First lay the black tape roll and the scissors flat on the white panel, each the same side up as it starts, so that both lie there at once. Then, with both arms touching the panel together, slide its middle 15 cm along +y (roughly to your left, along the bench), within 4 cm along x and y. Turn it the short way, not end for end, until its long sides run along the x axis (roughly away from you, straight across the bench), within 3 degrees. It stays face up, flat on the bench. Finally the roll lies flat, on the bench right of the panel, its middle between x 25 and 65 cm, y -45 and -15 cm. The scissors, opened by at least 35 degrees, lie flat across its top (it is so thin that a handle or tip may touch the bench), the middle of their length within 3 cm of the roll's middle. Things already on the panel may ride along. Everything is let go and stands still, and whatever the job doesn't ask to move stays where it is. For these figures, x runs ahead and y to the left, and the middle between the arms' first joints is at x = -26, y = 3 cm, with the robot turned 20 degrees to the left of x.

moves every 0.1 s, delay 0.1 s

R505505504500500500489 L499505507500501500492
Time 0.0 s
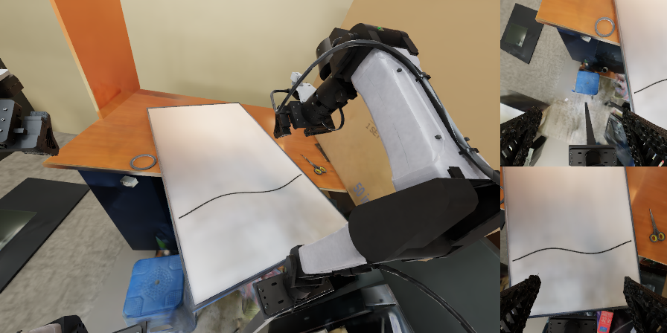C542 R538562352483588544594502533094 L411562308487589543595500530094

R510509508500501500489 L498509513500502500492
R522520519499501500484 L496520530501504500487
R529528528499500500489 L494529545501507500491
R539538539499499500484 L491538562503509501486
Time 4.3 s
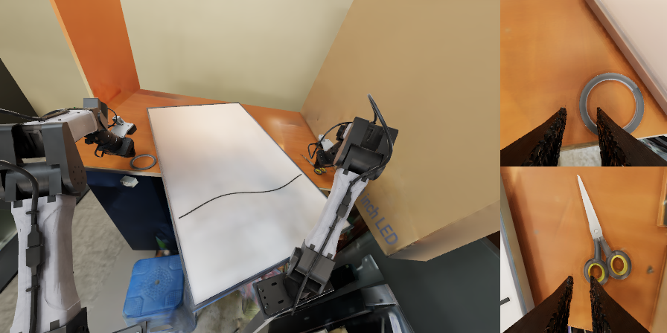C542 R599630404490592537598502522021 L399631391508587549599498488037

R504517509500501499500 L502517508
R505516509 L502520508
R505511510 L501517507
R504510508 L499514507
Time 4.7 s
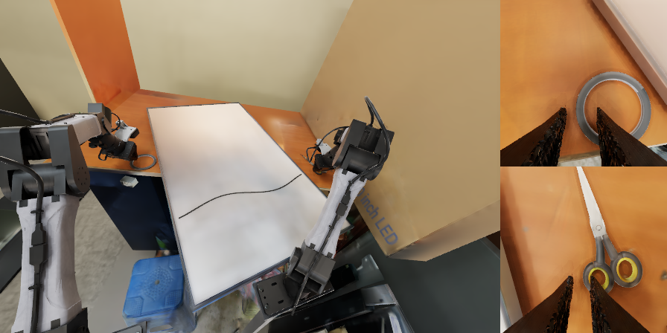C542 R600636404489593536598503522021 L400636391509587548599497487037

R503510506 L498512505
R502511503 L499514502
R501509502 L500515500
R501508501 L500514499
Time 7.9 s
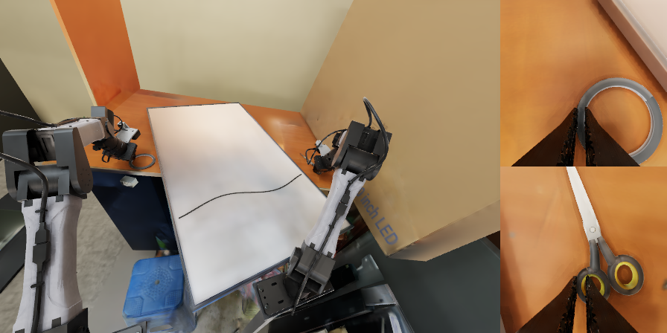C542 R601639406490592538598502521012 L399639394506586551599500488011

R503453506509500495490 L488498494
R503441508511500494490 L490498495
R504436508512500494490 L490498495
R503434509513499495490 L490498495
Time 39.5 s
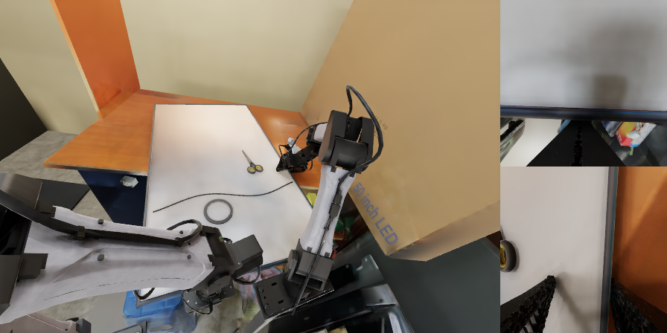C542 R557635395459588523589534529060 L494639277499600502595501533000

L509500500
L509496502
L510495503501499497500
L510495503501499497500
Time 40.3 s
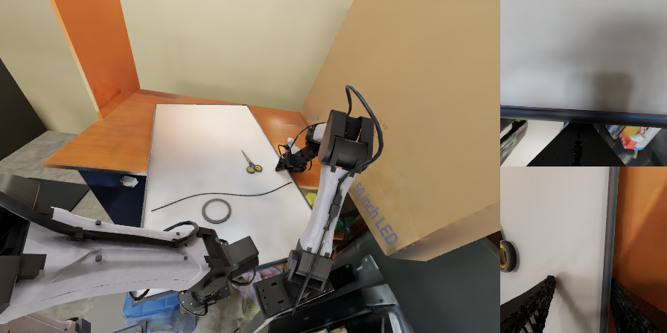C542 R556635395459589522589534529065 L492640276497600503595502532000

R427493470495493501524 L478487519506504494500
R427490470498496504512 L469487526509505495500
R427489470498497506506 L461487530512507496500
R429487472498498509500 L457487532513509497500
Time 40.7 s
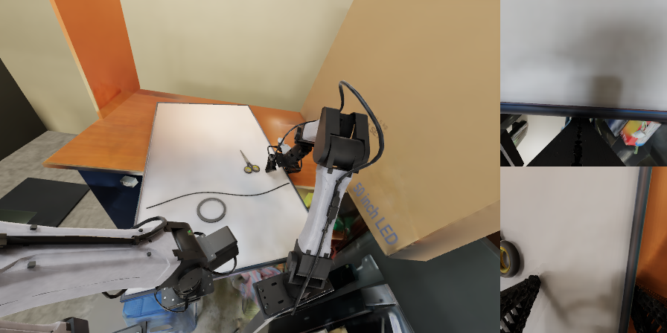C542 R548635392468592522593525528094 L481638277499600502595500532000

R429487475499498509500 L459489533514513497500
R500500500500500500500 L500500500500500500500
R500500500 L500500500500500500500
R501499502 L509499500
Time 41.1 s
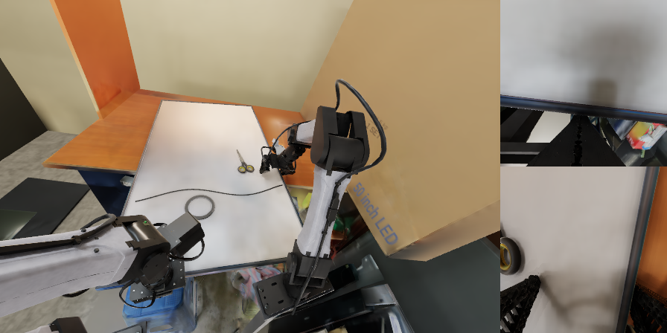C542 R543635390468592522593526525094 L469638279496600502595503530000

R502500501 L508493505501499493500
R504499502 L512493503501500492500
R504499502 L512493503501501492500
R482491497502501503500 L511490508503508488500
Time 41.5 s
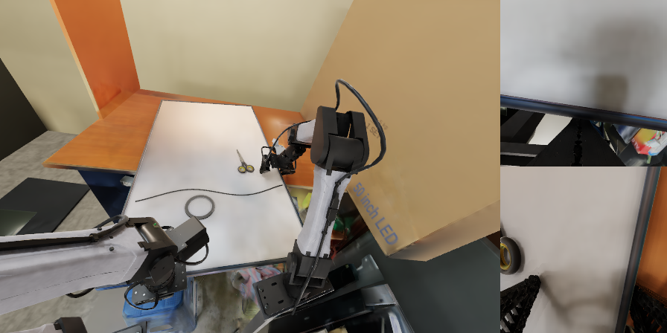C542 R543635390468592521593526526094 L468639279493600502595506531000

R459483492503501506500 L509488512506515485500
R446482487503502508500 L494488519508517486500
R434480481503500509500 L480489525510516490500
R426478479503500509500 L462492527509516493500
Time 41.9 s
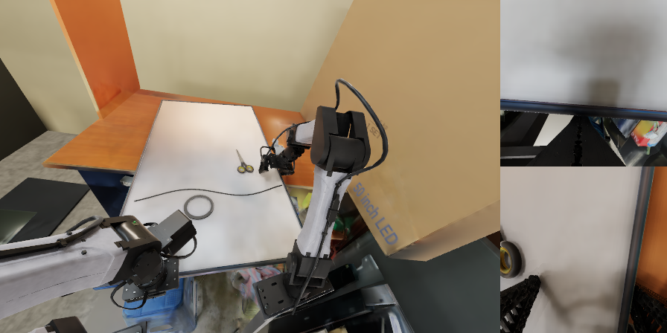C542 R541635390470592524594526521094 L464637280501600502597499526000

R500500500500500500500 L500500500500500500500
R500500500500500500500 L500500500500500500500
R503499505501497501500 L513499500500501497500
R500499503 L505496505501497494500
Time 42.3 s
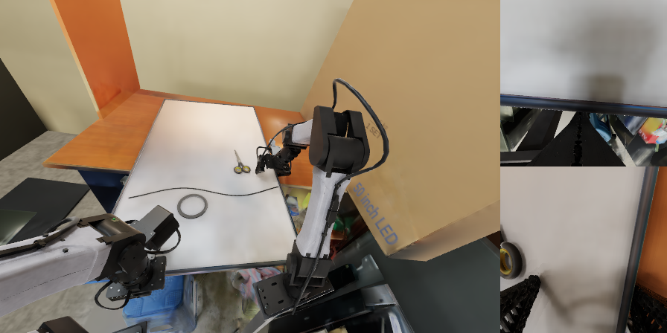C542 R538635388470592523594526520094 L458638279499600500597501523000

R502499502 L510496503501501494500
R503499502 L512496502501502493500
R503499502 L512496502501502493500
R505498503 L512496502501502493500
R507497503 L512497502501502493500
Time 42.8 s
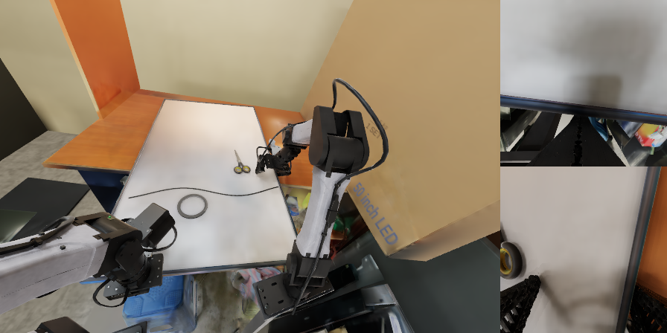C542 R538635389469592523594526521094 L456638280499600501597501526000

R510494505501501500481 L511497501500502494500
R515491508501502501481 L509498501500502495500
R517489511502504500472 L507498501500502497500
R515487512503504499483 L504498502
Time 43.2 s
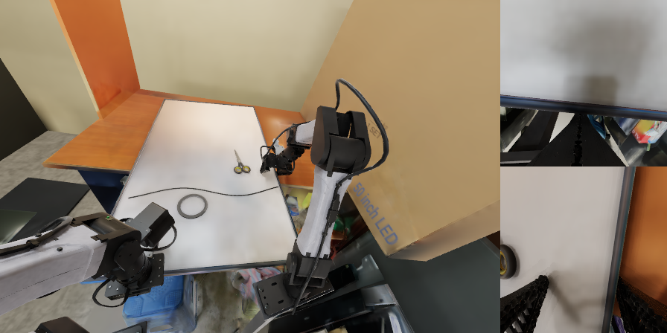C542 R542635390468592524594528519072 L458637280503600501597497526000

R514489512503505500474 L502498502
R512492513503505500482 L502498502
R511493512503505501491 L501498503
R507495510503505501500 L501499503
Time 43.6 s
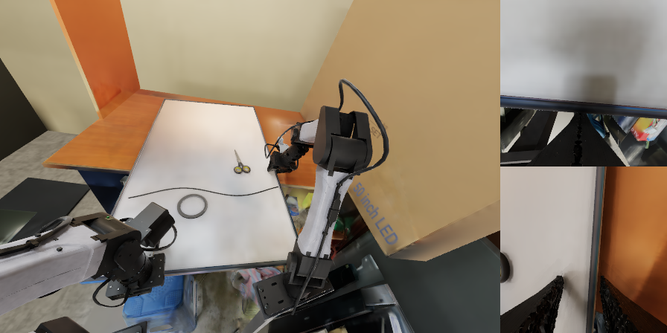C542 R546634392469591526595528516043 L459637280504600501597496525000

R505495508502504500500
R503495507502503500500
R503495507502503500500
R503495507502503500500
R503495507502503500500
R503495507502503500500
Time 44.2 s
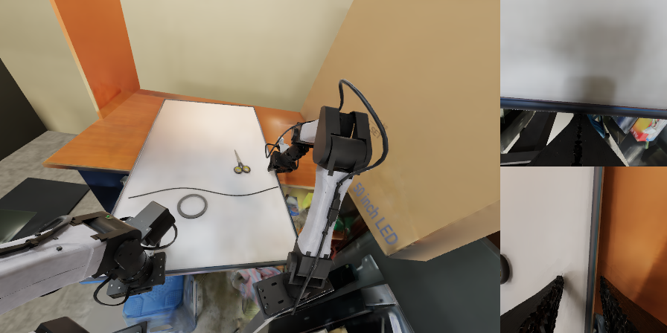C542 R546634393468591526595528515043 L459637281504600502597495525000

R503495506502503500500
R502495505
R502496504
R502496504
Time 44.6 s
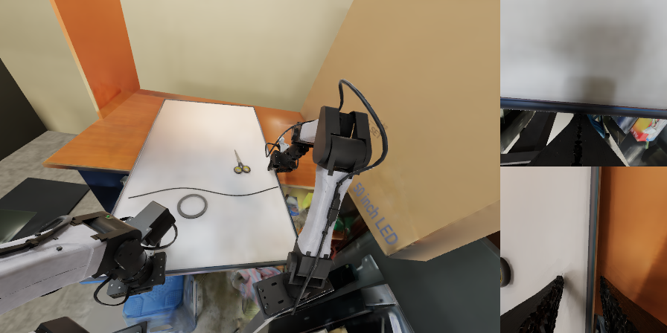C542 R546634394468591527595529513043 L459637281504600502597495525000

R502497503
R502497502
R502497501
R501497501
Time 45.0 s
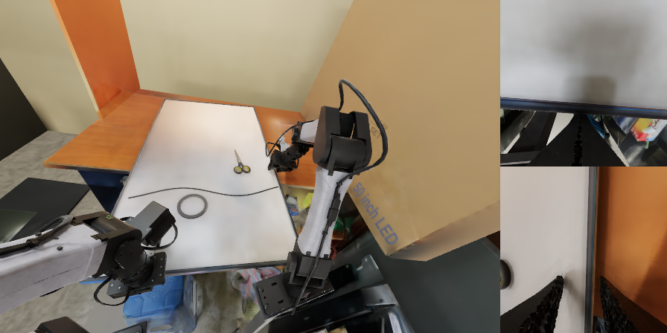C542 R546633394469591528595529513043 L459637281504600501597495525000

R501498500
R500498500
R500498500
R500498500
R500498500
R500498500
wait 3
R497499499 L499504500502506503500
R494500499500500499500 L498507501504512506500
R489500498499499500500 L497507503504511506500
R484499496499498501500 L494506504504507506500
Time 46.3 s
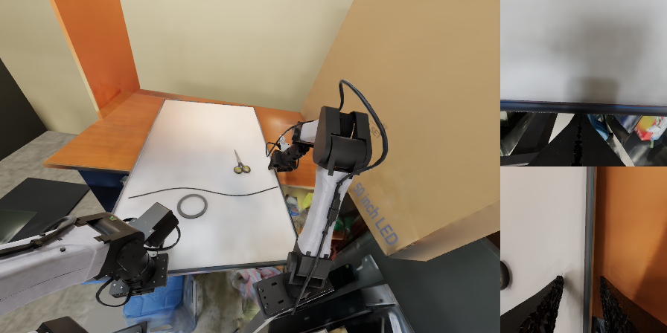C542 R547633395469591529595528513043 L461637281504600503598496519000

R463497489497493507500 L493503507505502505500
R444495483496489513500 L494500511507501504500
R444493481497491513500 L482499515508502504500
R438491478497492514500 L470499519509503503500
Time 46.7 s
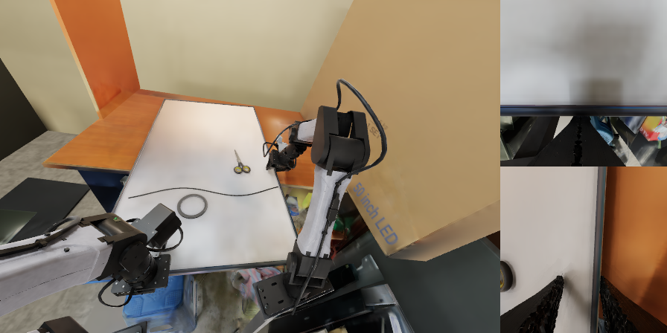C542 R544633394471591528595526514043 L461637281503600503599497514000

R431491475498494515500 L453499520509505504500
R424490473498495517500 L440501522509507506500
R419490473499496518500 L436502523509511507500
R417490474499496519500 L436503523508514507500
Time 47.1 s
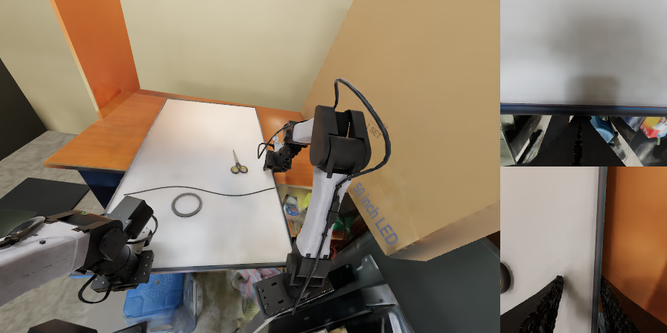C542 R540633392476592530597522510043 L449637282505600502599494516000

R417490475499495520500 L441503522508516507500
R416491478500495521500 L446502523507517506500
R419491480500493522500 L454498525509516506500
R420492482500492522500 L459495525510514505500
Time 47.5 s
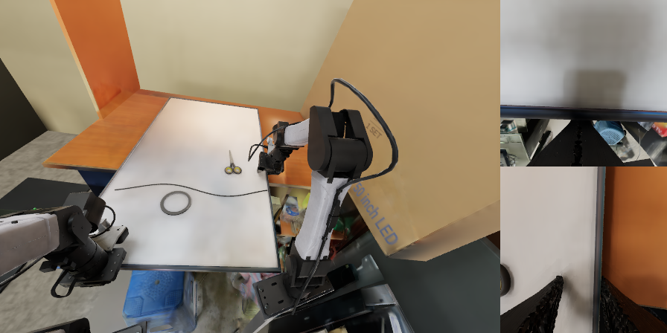C542 R534633388481593533598520501043 L433639284505600501599495509000

R427493485500490521500 L472495523510511505500
R434493487500489521500 L481495520509508505500
R457496491500492515500 L491498512506505504500
R477498494500496510500 L494500505503502502500
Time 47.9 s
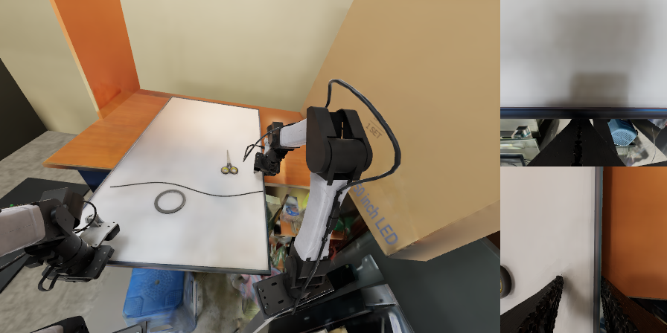C542 R531633387482593534598520497043 L426638286503600502600497500000

R484499494499497509500 L494501500502501502500
R491499494499498508500 L495501495
R490499494499498508500 L495501495
R490500494499498507500 L496501495
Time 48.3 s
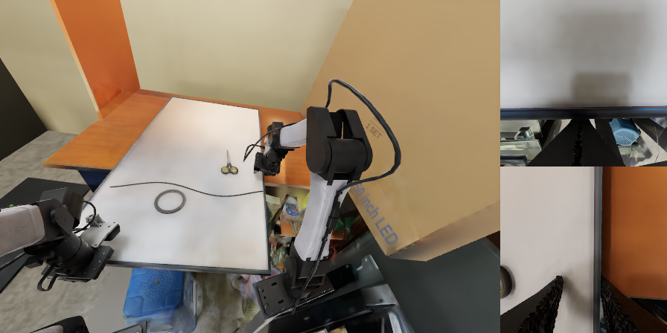C542 R531633387482592533598521496043 L426638286503600503600497498000

R490500494500498506500 L497502495
R490500494500498506500 L498503494
R490500494500498506500 L498503494
R490500494500498506500 L498503494
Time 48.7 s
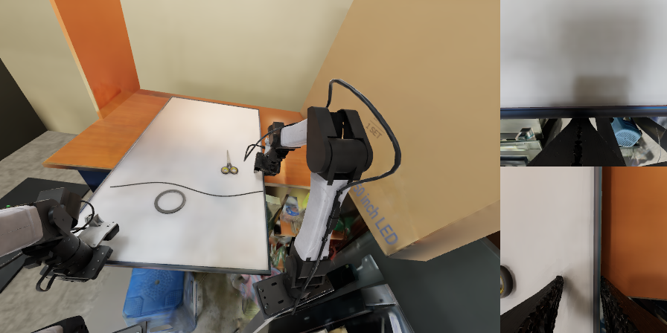C542 R531633387481592534598522496043 L425638286502600504600498498000

R490500494499498505500 L499502495
R490500494498498505500 L500501496
R490500494498498504500 L500501497
R490500494498498504500 L500501498
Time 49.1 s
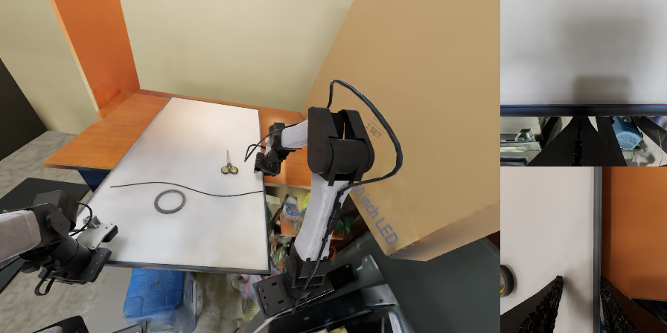C542 R531633387480592535597523496043 L425639285502600505600499498000

R491500495498498504500 L500501498
R491500495498498504500
R491500495498498503500
R491500495498498503500
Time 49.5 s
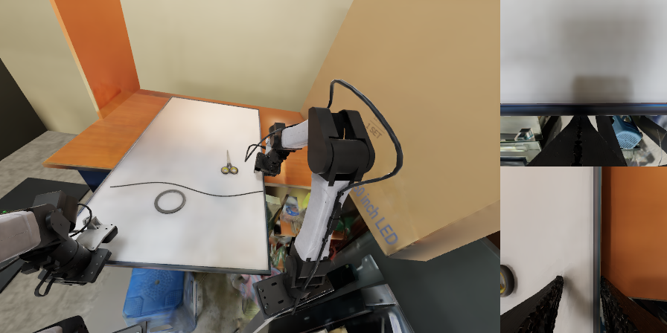C542 R531633387479591535597523496043 L425639285502600505600498498000

R491500495498498503500
R491500495498498503500
R492500495498498503500
R492500495498498503500
R492500495498498503500
R491500495498498503500
R494498496499498503500 L500496499
R496495498499499503500 L500492498
R500485501502499503500 L498481498
R503475503505499503500 L496471496499499500500
R503460505509499502495 L491457495499495499500
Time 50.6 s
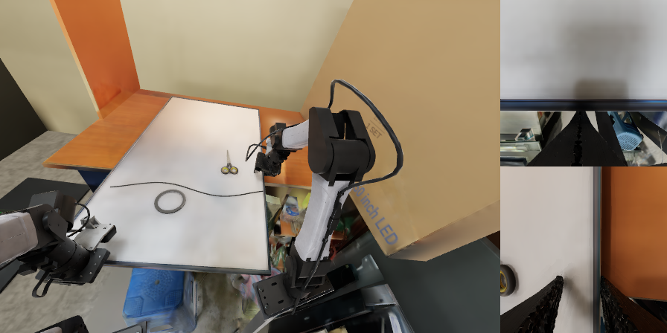C542 R531633386478591535597525496043 L424637284501600506600499499000

R502447508513498501495 L487448493498491499500
R492446504515496497489 L486449488497488498500
R490459497512496490492 L488454484496486497500
R474480483506492485488 L493466483495488496500
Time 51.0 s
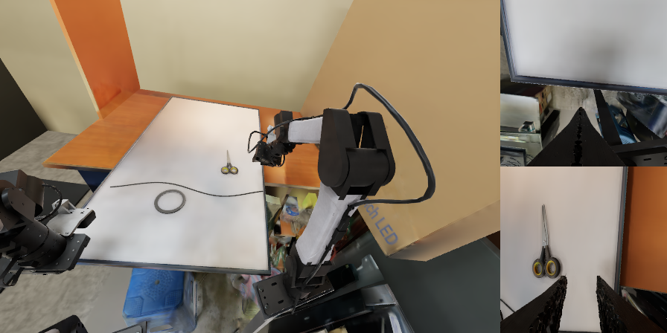C542 R524616386465583544593536507033 L418622285498600509600501510000

R464494474502489481491 L496473486495490496500
R460506468500488477500 L501483490496494497500
R462511468501488474505 L503489493497496497500
R464512472503488472517 L504493495497497498500
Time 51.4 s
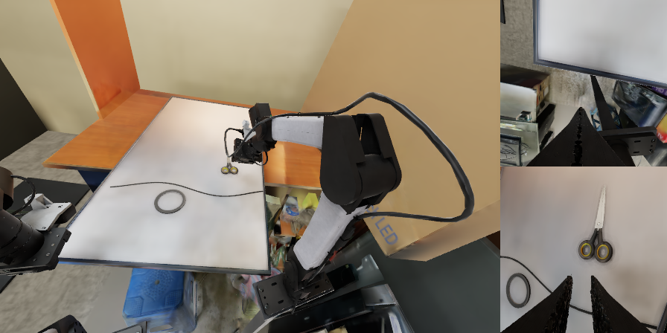C542 R500611373458583535590533530023 L415616282499600507598500517000

R465511477505486472515 L502493497498497498500
R465512486507486472511 L501493499499497499500
R466520491507485471505 L501493500499497499500
R472528494507488472500 L500495500
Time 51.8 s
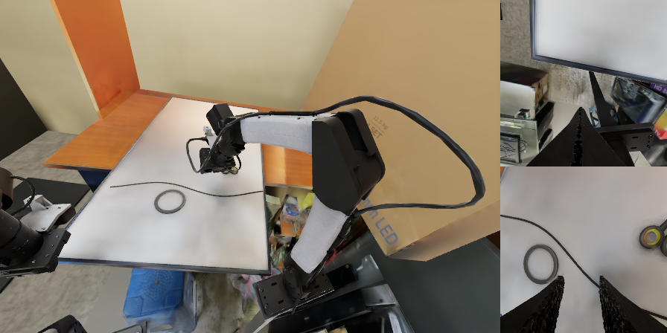C542 R478611356460589523582524552042 L416615281500600505598499518000

R476529496508490474500 L501497499
R484526503510496478500
R488523510511500481500
R496523517512504484500
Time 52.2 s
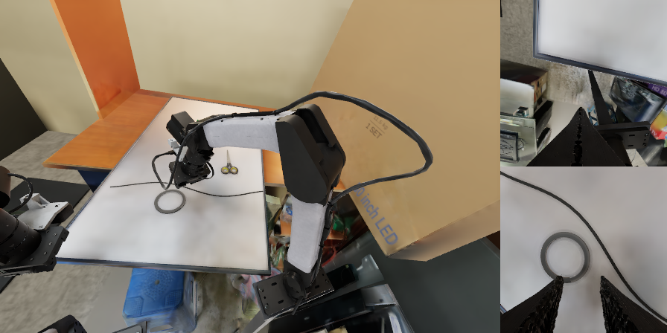C542 R463617345466593514573516566043 L416614281500600505598499521000

R500524521512507486500
R505526525512508487500
R506528529513508488500
R508528533514508489500
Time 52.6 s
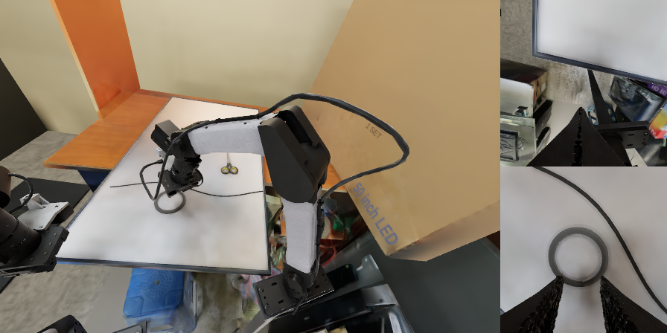C542 R458622341470595512572514568043 L416614281500600504598499521000

R510530534514508490500
R512530534514507490500
R515531532513507489500
R516528531513507488500
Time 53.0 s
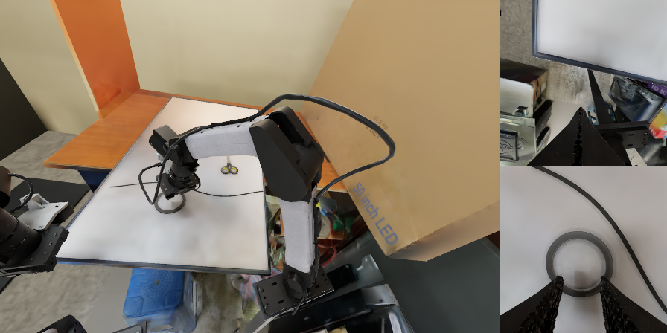C542 R457625341469594513573514567043 L416614281500600504598499521000

R516525531513507489500
R516522531513507489500
R517521530513507488500
R517519530513507488500
